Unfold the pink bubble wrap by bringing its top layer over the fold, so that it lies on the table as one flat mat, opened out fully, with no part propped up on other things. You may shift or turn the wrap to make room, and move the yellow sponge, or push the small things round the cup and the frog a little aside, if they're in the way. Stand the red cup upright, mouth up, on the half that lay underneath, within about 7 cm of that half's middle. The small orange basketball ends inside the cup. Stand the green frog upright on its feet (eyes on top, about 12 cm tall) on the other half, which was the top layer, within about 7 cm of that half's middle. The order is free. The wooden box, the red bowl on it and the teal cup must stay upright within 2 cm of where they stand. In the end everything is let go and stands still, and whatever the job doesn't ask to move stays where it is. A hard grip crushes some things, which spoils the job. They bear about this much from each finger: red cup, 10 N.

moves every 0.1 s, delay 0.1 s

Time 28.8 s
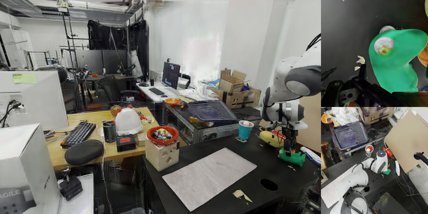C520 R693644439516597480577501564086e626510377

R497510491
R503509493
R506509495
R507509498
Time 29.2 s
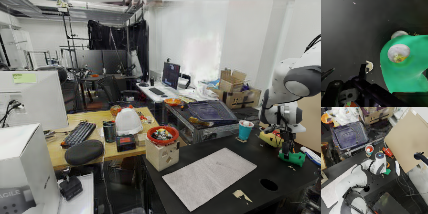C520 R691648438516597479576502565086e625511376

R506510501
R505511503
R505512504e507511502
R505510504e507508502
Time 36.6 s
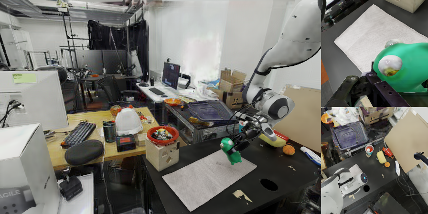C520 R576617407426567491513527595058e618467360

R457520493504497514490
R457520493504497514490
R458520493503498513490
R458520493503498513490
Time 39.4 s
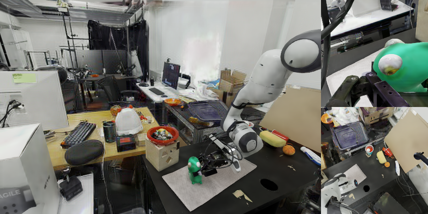C520 R538637399409540486493518598058e609499367

R501511497
R502511497
R502511497
R503511497
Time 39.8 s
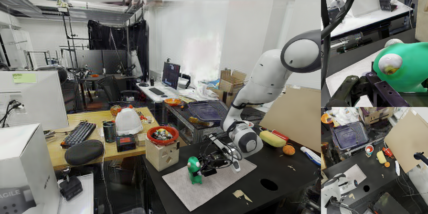C520 R538637399409540486493519598058e609499367

R503511497
R503511497499501498529
R503511497499501498529
R503511497499501498529
R502509498500500498520
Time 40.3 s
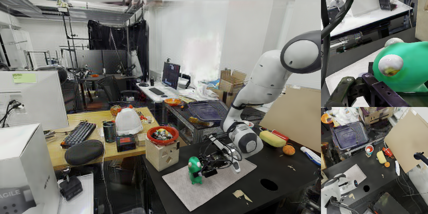C520 R538639398409540486494519598075e609500367

R501503500500500499511
R501499502
R513493504
R526490505
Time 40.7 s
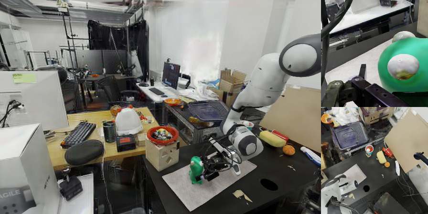C520 R539641398410541487494519598086e609502367

R536484506
R543477504500500499500
R538454501502500496500
R532434498504500492500
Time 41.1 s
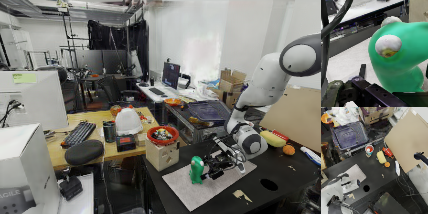C520 R549642402411545489498518598086e610497367

R522416494507501488500
R514428489505500489500
R511423483506500487500
R513422481505501484500
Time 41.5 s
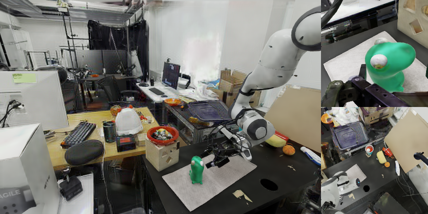C520 R552625405417555495501511599086e611479361

R516418483506503482500
R514432485503503487500
R514428485504503487500
R517427485504503486500
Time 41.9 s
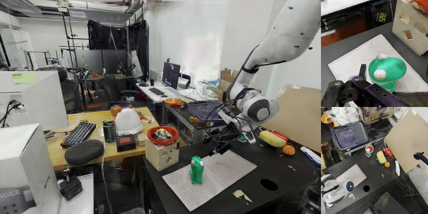C520 R554605405428570503506501600086e612459348

R517444486502502489500
R512459486500501494500
R511476486
R512490488
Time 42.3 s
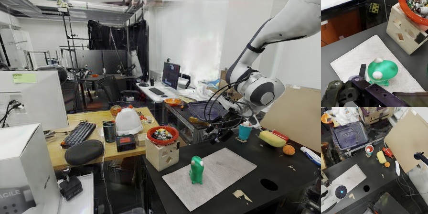C520 R555594404433574507508498600086e616450340

R512495490
R509495491
R505493493
R501491495
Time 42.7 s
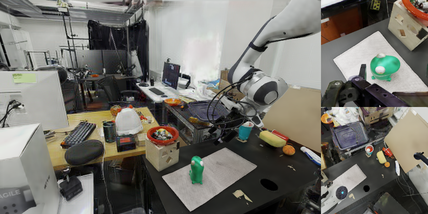C520 R558595402435576505507500600086e617448339

R499492497
R499495498
R499498499
hold
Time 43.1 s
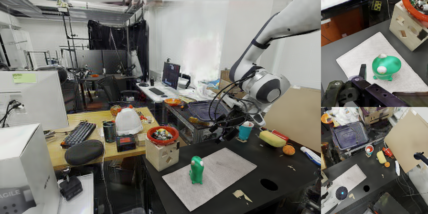C520 R558593401434575505507500600086e618447338

R499502501
R499502501
R500502502
R500502502
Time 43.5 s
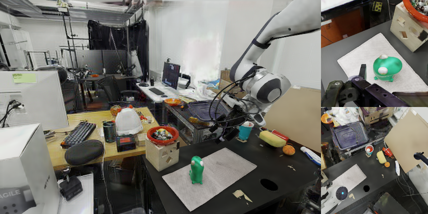C520 R557592401434575505507500600086e618447338

R500502502
R500503502
R500503502
R499503501
R499503501
R499502501
R499502501
R498501502
R498500502
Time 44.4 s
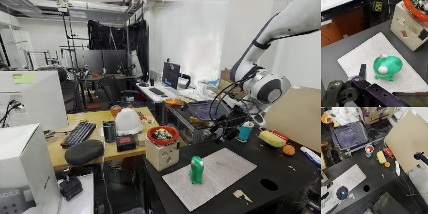C520 R558593401434575504507500600086e618447338

R498500502
hold
hold
hold
hold
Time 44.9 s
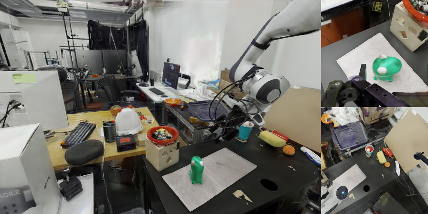C520 R558593402434575505508500600086e618448340

hold
R504502505500502500500e500501502
R514507522499506498500e499506509
R532514547497514497500e499514519
R555524574494523494500e499523532
R581533597492530492500e501533543
R565529576494524493500e500528535
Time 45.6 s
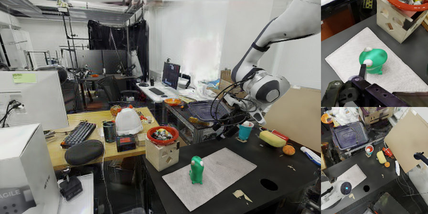C520 R570597417438577512524504597086e619452345

R581534583493528492500e502536540
R600539588492533491500e506543544
R579531569493526492500e503535534
R602535576493531492500e510543540
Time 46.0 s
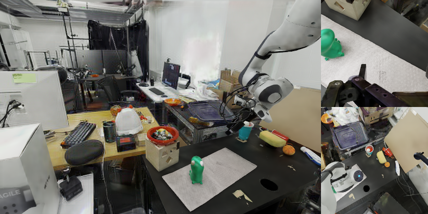C520 R597606441448582523551508586086e622461357

R624538577493535491500e517550543
R598530559494528492500e513540532
R616532558495530492500e520547535
R628533552495533491500e526551534
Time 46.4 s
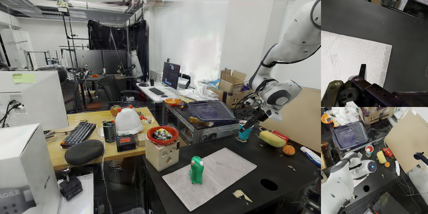C520 R631615459462587531574509567086e628473368

R597525540496526492500e518540525
R605526536496526492500e524544525
R606525530497527492500e525545522
R608523526497527492500e526545520
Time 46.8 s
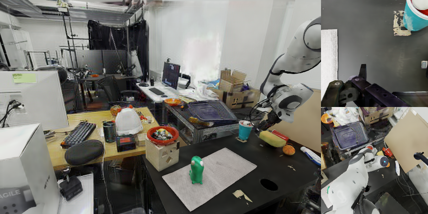C520 R665623468477591534590506544086e636484375

R596520520498523493500e525541516
R568514516499517494500e518532511
R537507513500510496500e508520506
R513501512501506497500
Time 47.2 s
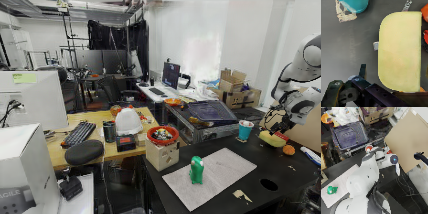C520 R690629471488593535596503526086e643493379

R501497511501503497500
R499496509501503497500
R500495507501502497500
R502496505501502497500
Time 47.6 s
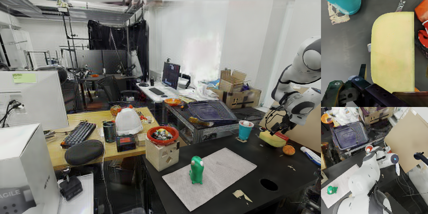C520 R690629472489593536597502525086e644495380

R501497504
R501498502
hold
hold
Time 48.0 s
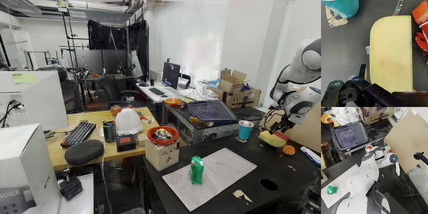C520 R690628473491593536597500524086e643495380

hold
hold
hold
hold
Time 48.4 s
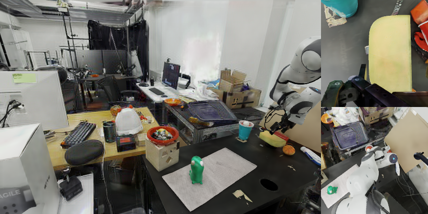C520 R690628473492593536597500524086e642496380

hold
R498512504
R496525509
R495536512
R494541514
R496536513
R498531514
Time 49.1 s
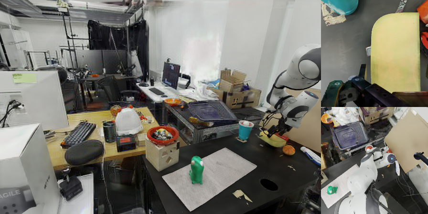C520 R688638475492593535597499524086e642503381

R499524515
R500518514502502502500
R500511512502501502500
R500506509
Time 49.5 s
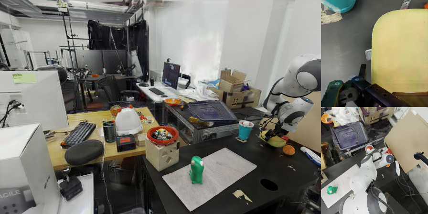C520 R688644477492593535597499524086e643511381

R500503506502501502460
R500501505501501502460
R500501504501501502460
R499501503501501501460
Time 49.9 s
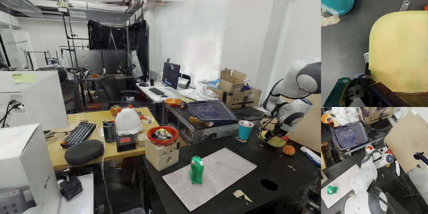C520 R688644479492593536597499523067e644512381

R499503500500500501460
R499503499500500500460
R498492500500499500460
R498482501
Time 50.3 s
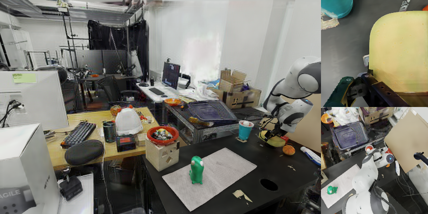C520 R689644479491593536597500523067e645512381

R498482501
R498484500
R498486498
R499489496
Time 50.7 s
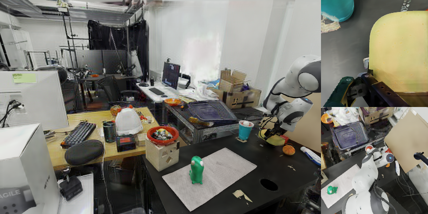C520 R688642481491592537597500523067e645511381

R499490495
R499491495
R499491495
R499493494
